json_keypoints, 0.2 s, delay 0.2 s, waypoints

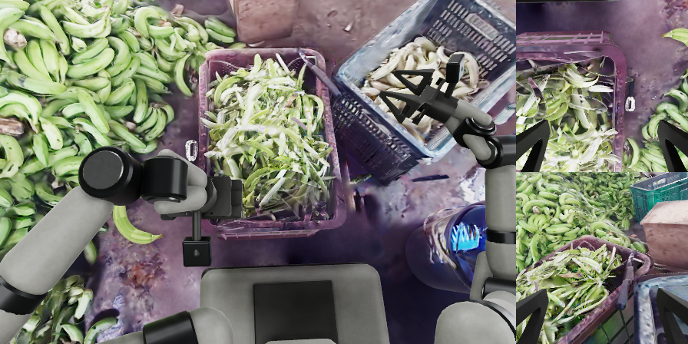R 575 -212 431, 58 80 -14, 76 -60 -26, 89. L 301 192 444, 3 -1 -100, 0 100 -1, 90. Camera 177 114 1032, 31 -3 -95, -2 -100 3
{"right": {"points": [505.2, -308.0, 447.0, 534.1, -179.3, 445.0, 616.7, -244.7, 416.2]}, "left": {"points": [297.9, 193.2, 563.9, 301.2, 246.4, 443.2, 301.7, 136.8, 444.7]}}

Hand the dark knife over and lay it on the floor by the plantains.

{"right": {"points": [556.8, -234.9, 446.9, 595.9, -120.0, 395.2, 656.8, -205.9, 365.9]}}
